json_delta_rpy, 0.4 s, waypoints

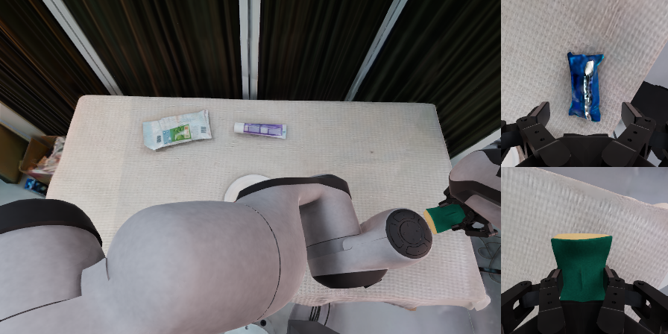R 384 -500 110, -3 8 -100, -95 -32 0, 44. L 280 -249 91, 0 -2 -100, -90 -44 1, 85. Camera 197 -30 846, 37 3 -93, 5 -100 -1

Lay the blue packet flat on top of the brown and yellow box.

{"right": {"position": {"x": -0.6, "y": 0.1, "z": 0.2}, "rotation": {"roll": -0.4, "pitch": 0.1, "yaw": -0.3}, "grip": 0.04}, "left": {"position": {"x": 3.1, "y": -5.6, "z": -9.4}, "rotation": {"roll": 1.0, "pitch": 0.6, "yaw": 0.0}}}
